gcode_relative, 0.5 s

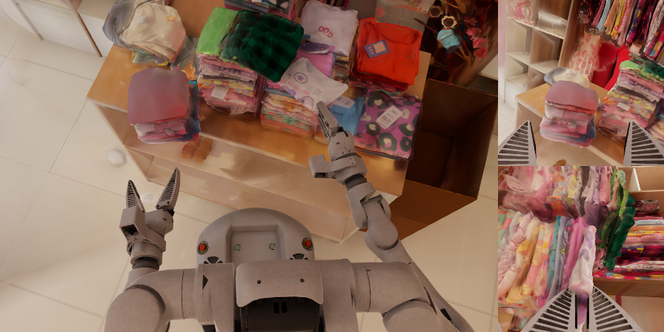R 522 -179 262, 96 27 -11, 11 3 99, 14. L 306 278 316, 94 3 -34, 13 -95 27, 119. Camera -49 48 1365, 34 -1 -94, -4 -100 0

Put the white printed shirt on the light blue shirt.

T1 G91 G1 X-15.1 Y-24.5 Z43.3 A1.1 B-4.7 C1.7 S0.0
